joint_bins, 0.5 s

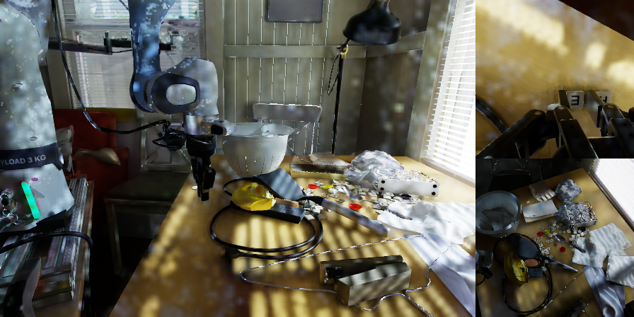R joints -2 16 2 -159 -13 176 13, 367 18 16, 0 0 -100, 0 100 0, 26. Camera 151 -671 315, 40 88 -27, 91 -42 1

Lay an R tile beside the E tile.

99 82 160 133 168 75 77 77
